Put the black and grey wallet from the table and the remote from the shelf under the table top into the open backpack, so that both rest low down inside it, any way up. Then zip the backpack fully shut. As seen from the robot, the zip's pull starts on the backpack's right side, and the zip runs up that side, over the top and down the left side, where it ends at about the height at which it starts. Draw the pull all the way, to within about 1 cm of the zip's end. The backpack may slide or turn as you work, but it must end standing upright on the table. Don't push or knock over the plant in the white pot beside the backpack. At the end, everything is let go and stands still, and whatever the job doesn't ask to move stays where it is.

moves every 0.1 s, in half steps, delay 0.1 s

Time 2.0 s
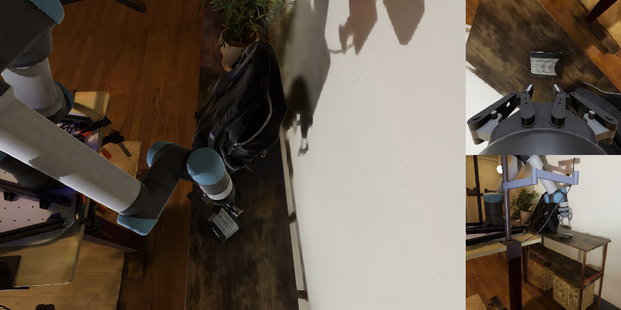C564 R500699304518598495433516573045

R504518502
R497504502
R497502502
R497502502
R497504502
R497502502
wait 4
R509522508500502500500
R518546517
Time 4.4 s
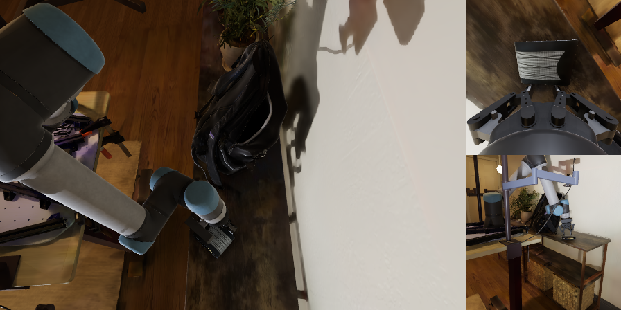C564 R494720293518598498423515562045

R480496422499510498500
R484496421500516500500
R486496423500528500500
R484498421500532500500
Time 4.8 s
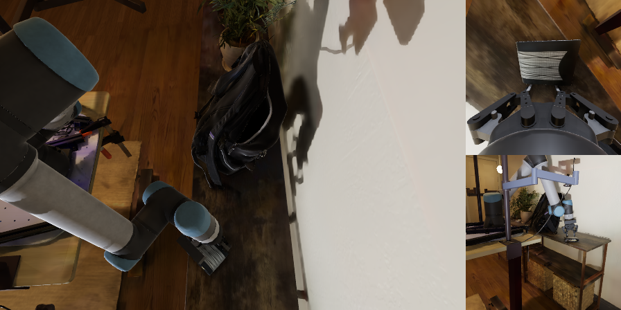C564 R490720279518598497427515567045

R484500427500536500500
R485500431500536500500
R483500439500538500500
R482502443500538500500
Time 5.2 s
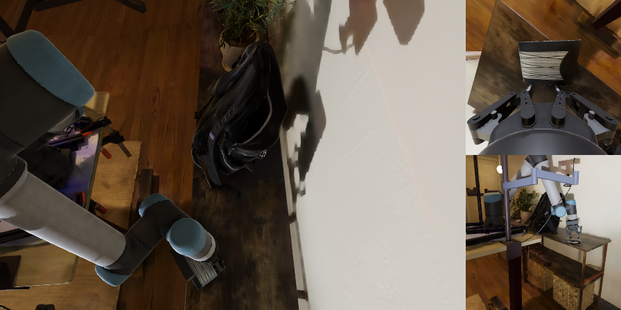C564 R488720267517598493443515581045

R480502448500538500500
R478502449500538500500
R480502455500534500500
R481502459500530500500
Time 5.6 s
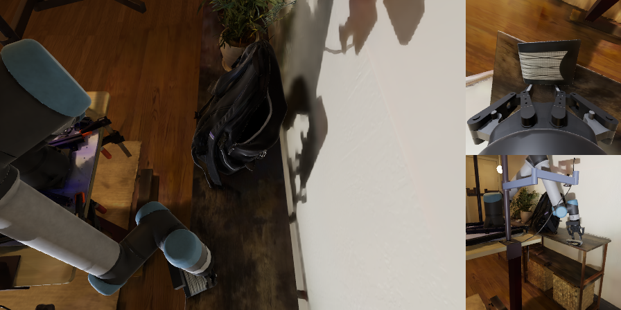C564 R484720258515598489464515592045

R489502476500518500500
R495502486500508500500
R499502496
R499502496
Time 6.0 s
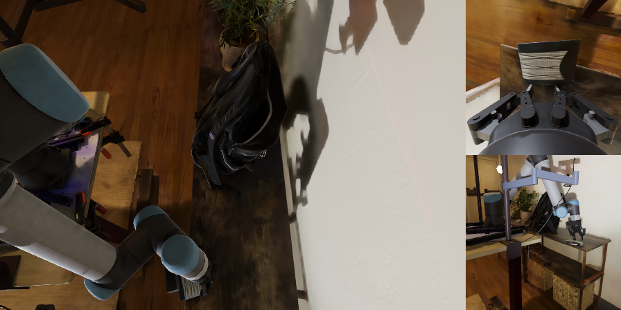C564 R482720254514598488474515595045

R499502496
R499502496
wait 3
R503476508
R507452515
R495432536487504500527
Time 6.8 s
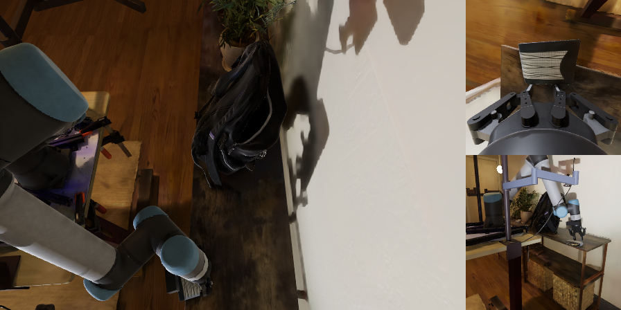C564 R482718255513598488474515595045

R480430556474508500527
R455448573456514499525
R443464577448516498513
R437484569442516497500
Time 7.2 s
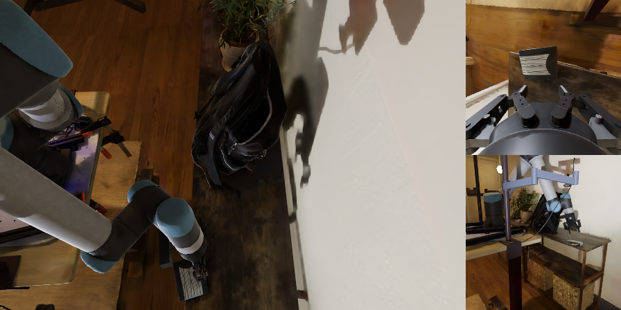C564 R477708264512594469480533592071

R440488557444514496500
R444504533446508496500
R449510519448504495500
R455524497449500494500
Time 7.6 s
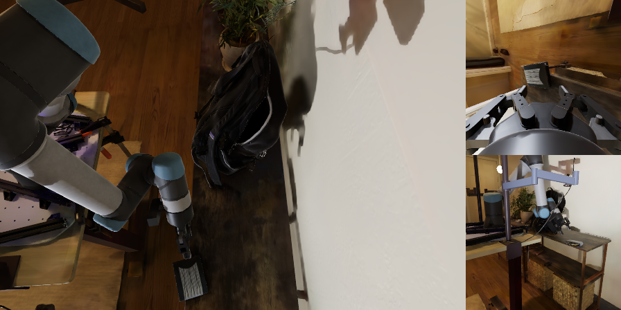C564 R466706273511577437488564576072

R459528486448498492500
R463540475452496494500
R468546474455494494500
R480550475468492494500
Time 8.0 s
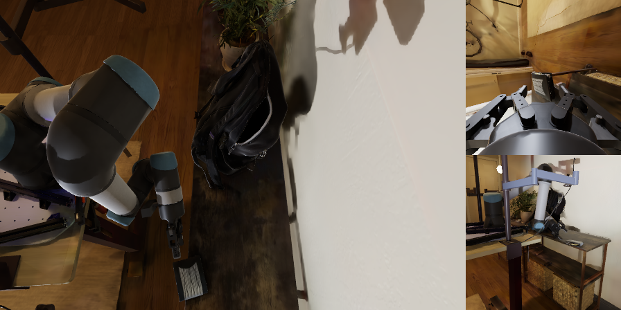C564 R459712269515552416491585551072

R490550477479492496500
R497530487492496499500
R499512496
hold
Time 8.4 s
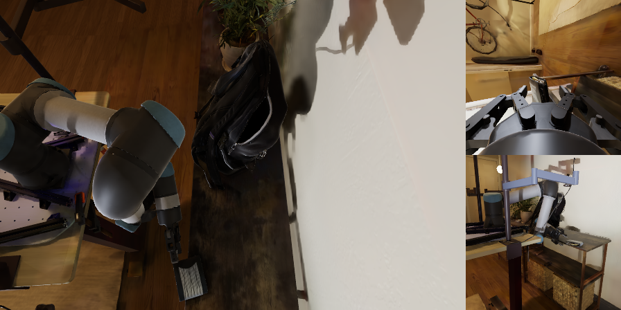C564 R457720266519541411491591540072

hold
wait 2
R507506482
R510516464
R510522454
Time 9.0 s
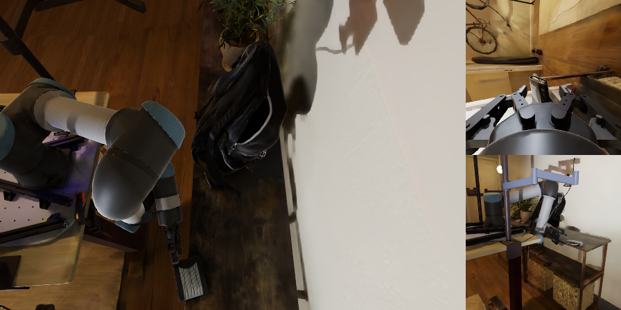C564 R458720264519541411491591540072

R507520457
R504512472500500500460
R500504487500500500460
R499496498500500500460
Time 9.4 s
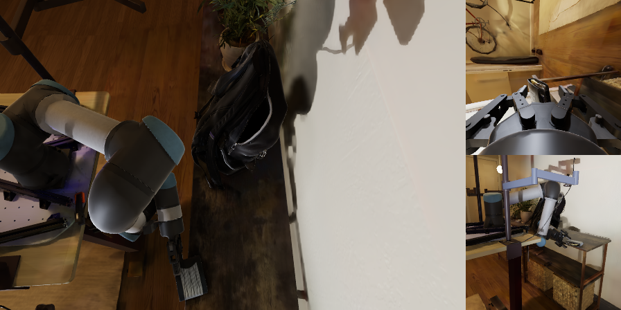C564 R459723257519541411491591540063

R499492498500500500460
R500480497500500500460
R500474497500500500468
R500468497501500502469
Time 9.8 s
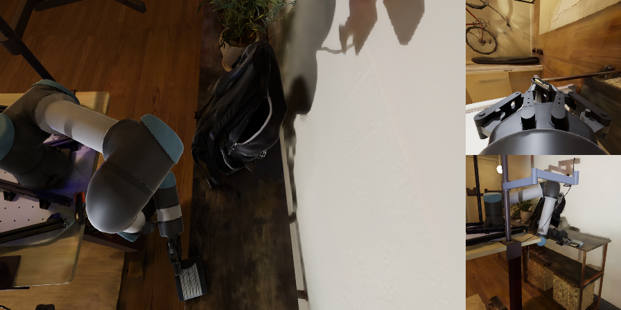C564 R459720257519540410492592539030

R500466497501500502470
R501466494500500500471
R501468494500500500471
R499480496
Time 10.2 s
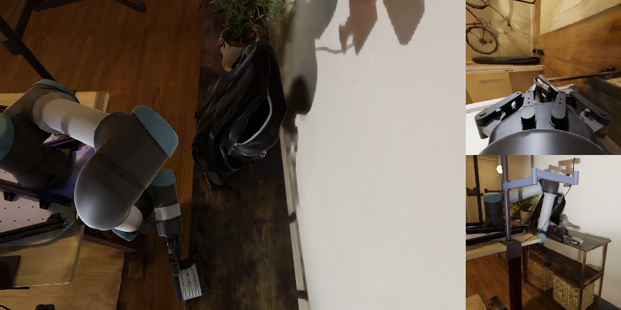C564 R459715257519541411491591540029

R499490498
hold
hold
R506476511503500500490
R513454523506500501490
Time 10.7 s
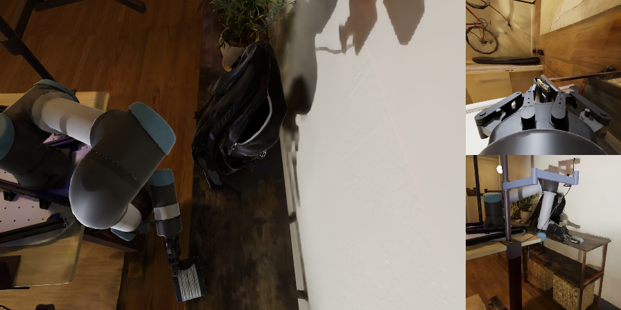C564 R459713256519541411491591540029

R530432545525502503490
R542428558545504509490
R546418573557502512490
R544412577558498513490
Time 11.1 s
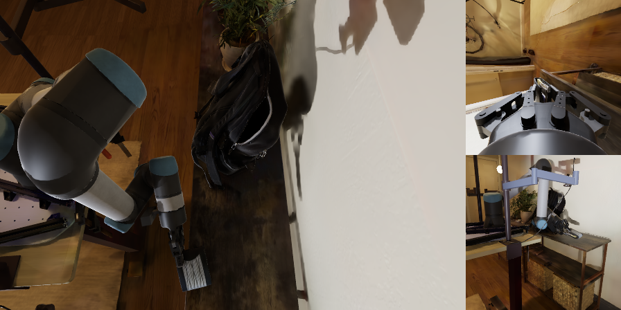C564 R465702264515558420488581557029

R533402586555490516490
R526392589552484515490
R517384593548478516490
R512382594545478516490
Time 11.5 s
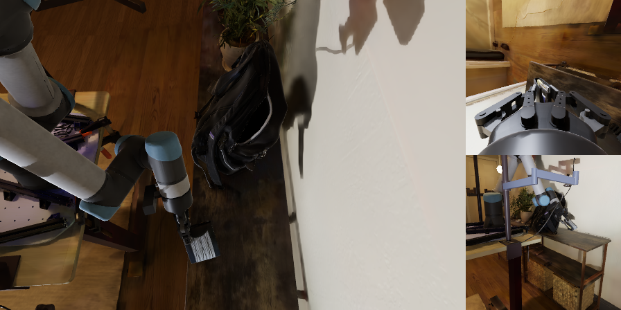C564 R470684280512584446476555580029

R508382592543476517490
R508382592542476515490
R511380590545474516490
R515380587544472514490
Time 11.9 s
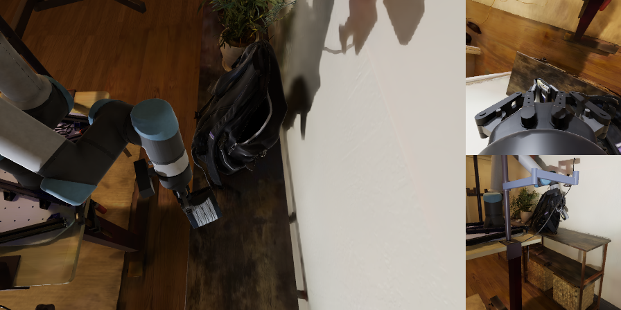C564 R471663297508596474459527587029

R527376580547466512490
R535374574549460508490
R550378558548454500490
R556386543548452496490
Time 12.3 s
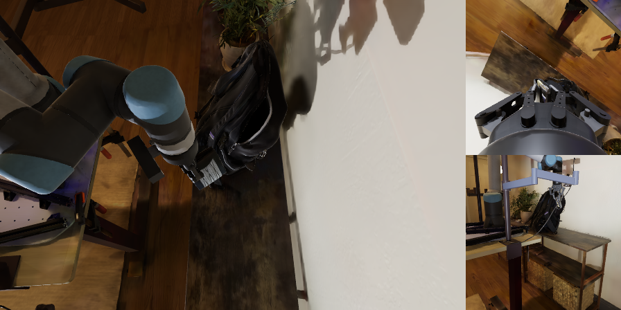C564 R476640312502600506439497579029

R568396526545450490490
R572402518546450487490
R583422516540454487490
R592438520536460487490
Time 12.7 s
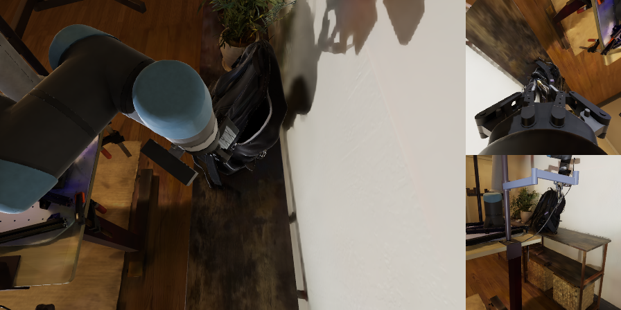C564 R488620317502594535417482552028

R580476522519476493490
R563502522508490497490
R532514516
R515506509
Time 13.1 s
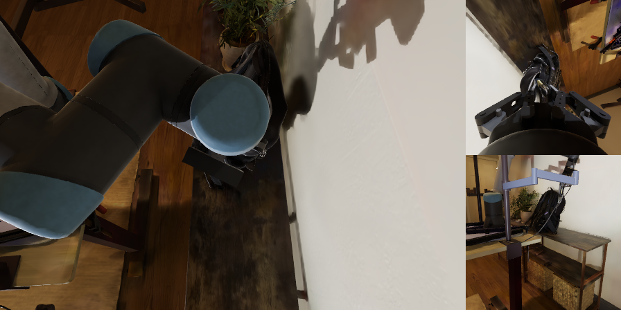C564 R501616321500589546409480538028

R502502503
hold
R507524512
R513546523
R519566534
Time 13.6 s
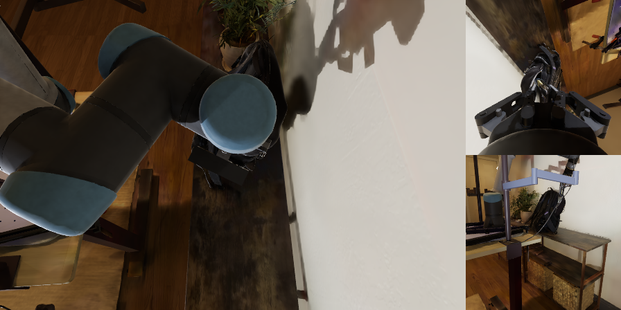C564 R503618322500589546409481538028

R520570535
R521574537
R518574537
R525566536
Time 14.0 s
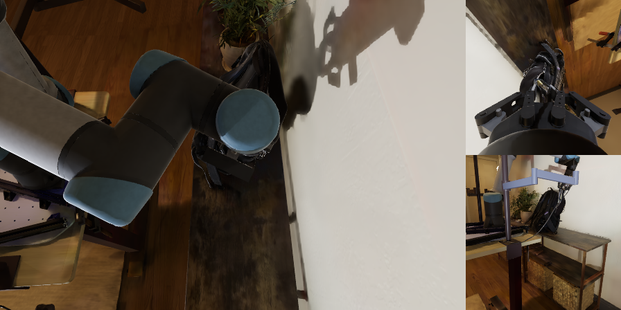C564 R506630328500589546409481538028

R531560537
R537550535
R537544532
R536538530
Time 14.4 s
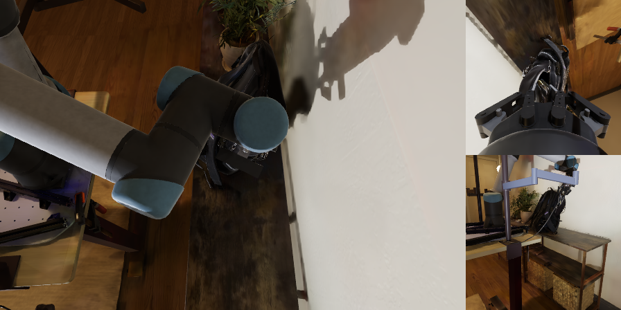C564 R512640334500589546409481538028

R533538530
R526534528
R524532524
R514518515
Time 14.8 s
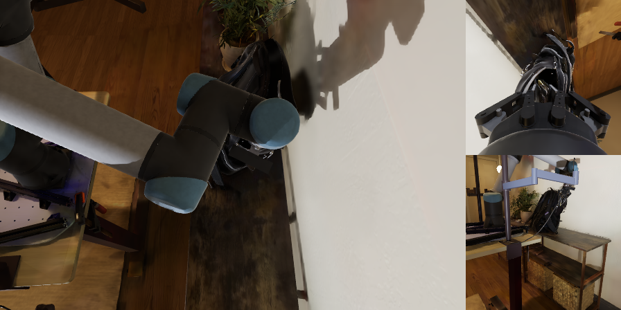C564 R517647339500589546409480538028

R508510507
hold
hold
hold
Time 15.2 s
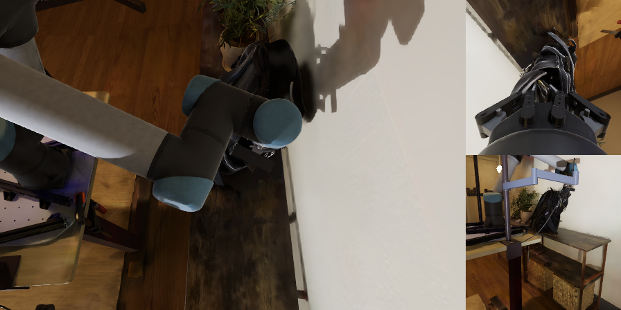C564 R519648340500589546409480538028

hold
hold
hold
hold
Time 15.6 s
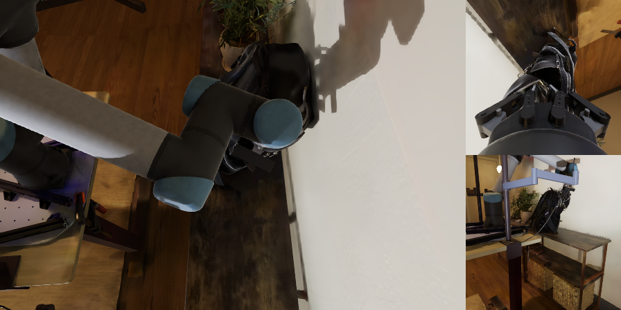C564 R519648340500589546409480538028

hold
R500500500500500500514
R500500500500500500508
R500500500500500500508
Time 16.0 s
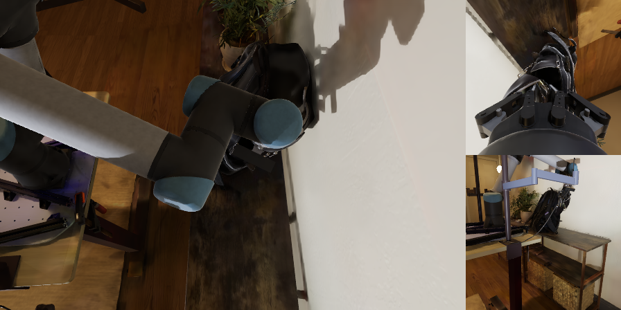C564 R519648340500589546409480538031

hold
R500480490
R500460480
R500438467
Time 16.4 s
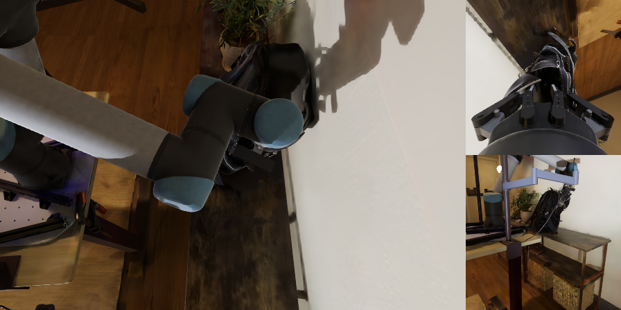C564 R519647339500589546409480537036

R498428461
R499412453
R498400446
R499414453
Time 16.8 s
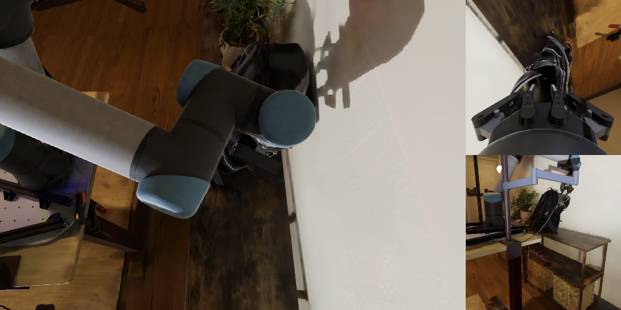C564 R519633333500588547409480537036

R496434462
R497466480
R496482488
R496496495
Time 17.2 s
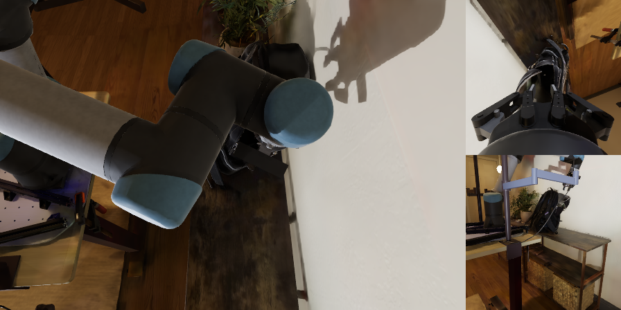C564 R519623327500588547409480537036

R496496495
R498496497
R496496495
R498498497
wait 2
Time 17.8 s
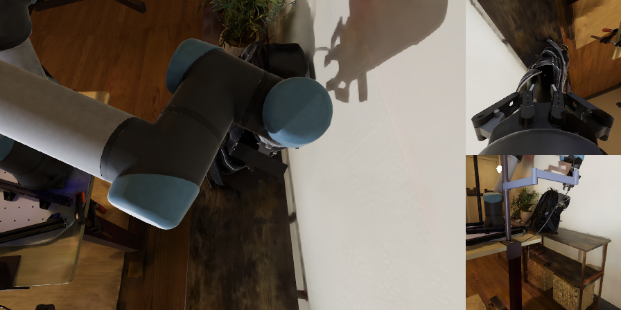C564 R519623327500589546409480538036

hold
R474508505493504501524
R449516509486510501524
R407526517471516502522
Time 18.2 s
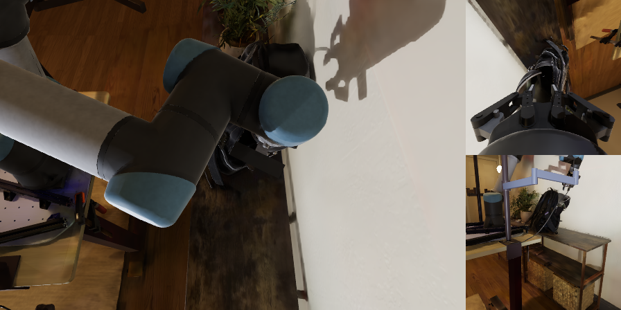C564 R516624327500590544410481539043

R383532522464520503510
R365542528460524503500
R366546530461526502500
R376564533467526503500
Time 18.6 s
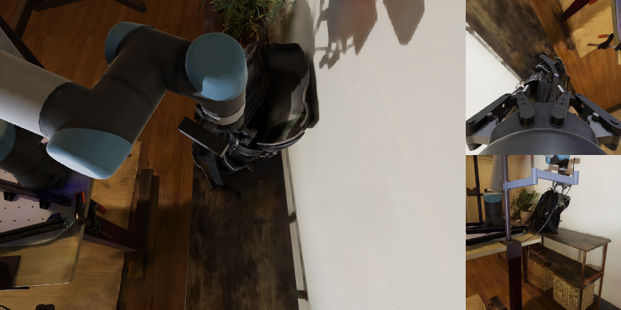C564 R495631331503597523417490554059

R383578535470528503500
R400600537477528503500
R410610537482528503500
R428622538491528502500
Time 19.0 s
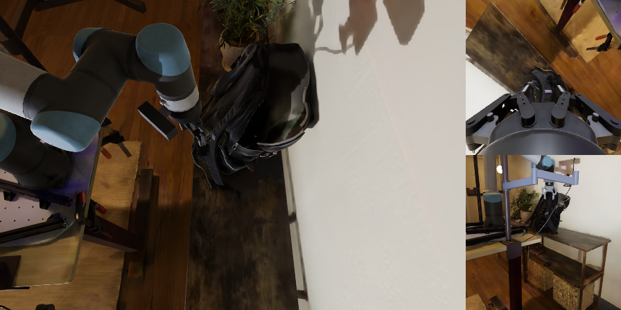C564 R474646337503600504428499569059

R438626538494528502500
R447632539498528501500
R448636538500528503500
R450638536501528502500
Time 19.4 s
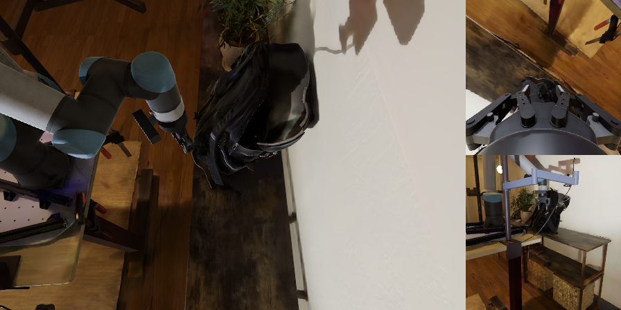C564 R462669343502600500442501581059

R451640538500526503500
R451638538500526503500
R449640539500526503500
R453642534500526500500
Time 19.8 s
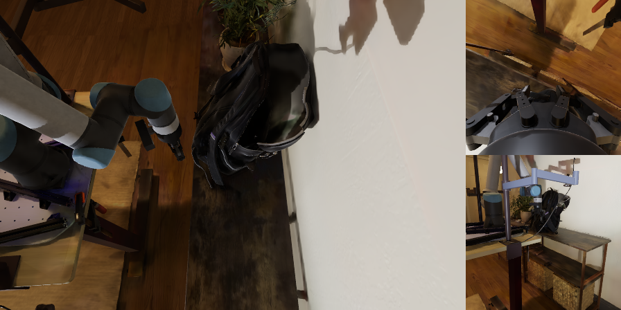C564 R453695350501600500457501590059

R456644531499526498500
R467644526496524495500
R473646521495520494500
R487640513493516491500
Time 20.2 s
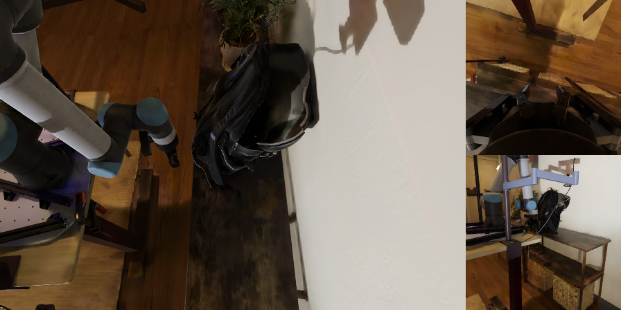C564 R446720355504600498472503596059

R492636506491512489500
R507630499489510483500
R512630493488508481500
R521628488486506478500
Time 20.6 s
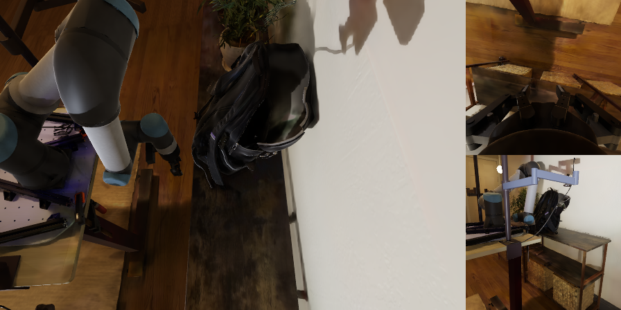C564 R446745355512599492481511598059

R525626486484504479500
R532624483487502477500
R536620477492502476500
R542608470500502474500
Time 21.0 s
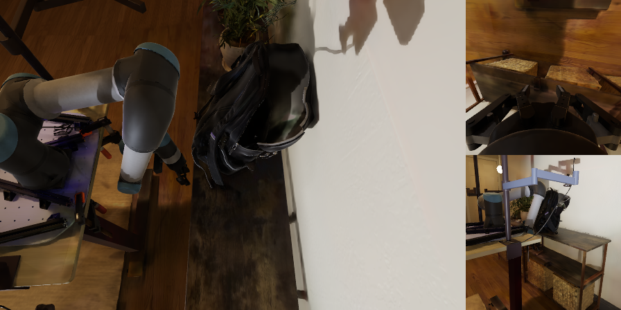C564 R452767352526595483486522597059

R547596466506502475500
R555582460514502476500
R558578458519502475500
R549560462517500479500
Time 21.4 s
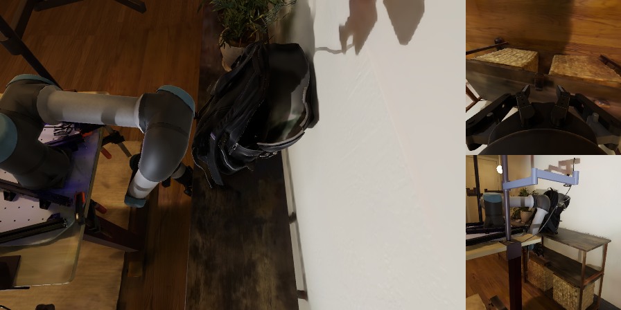C564 R462784345541590487491519598059

R538550471513500485500
R517526487507500492500
R505514494
R496504501
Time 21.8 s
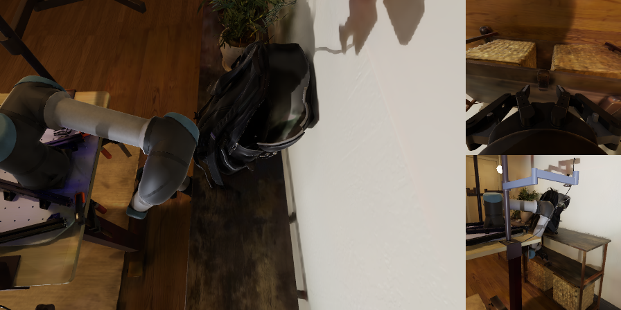C564 R469791340550587493493512599059

R496504501
R497504502
R497504502
R497502502
hold
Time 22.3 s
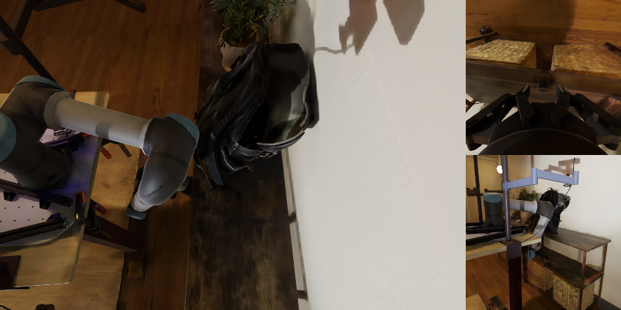C564 R468792340550587493493512599059

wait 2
R510518497
R522536493
R527546492
R524544492
R518538494500498500500
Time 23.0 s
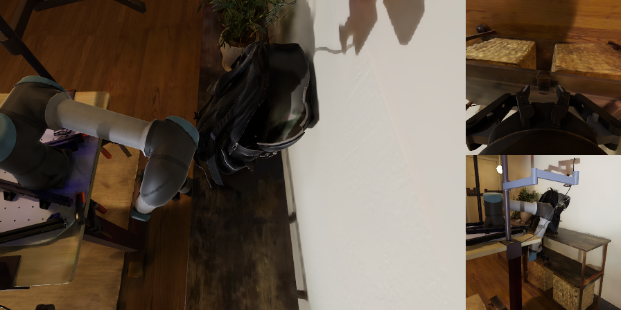C564 R472798339550586493493512599059

R513532497
R506518498500498500460
R502508499498500501460
R499502498498500501460
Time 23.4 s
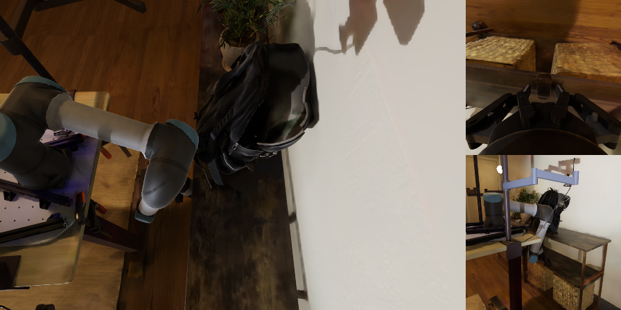C564 R474803339550586494492512599050

R500502500500500500460
R499498498501500502466
R503498498500500500466
R500500500500500500466
